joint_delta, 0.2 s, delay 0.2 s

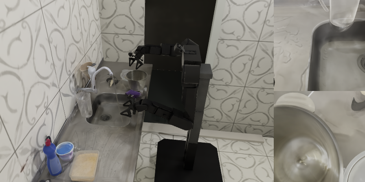R joints -32 56 27 -89 -74 29 67, 456 -322 187, 35 48 -80, 69 -71 -12, 99. L joints -1 -5 2 113 5 0 -42, 446 233 138, 93 1 -36, 0 -100 -2, 99. Camera 161 1562 1226, 11 -82 -56, -99 -14 0

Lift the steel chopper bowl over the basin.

R463503515590465608523499 L500500500500500500500501
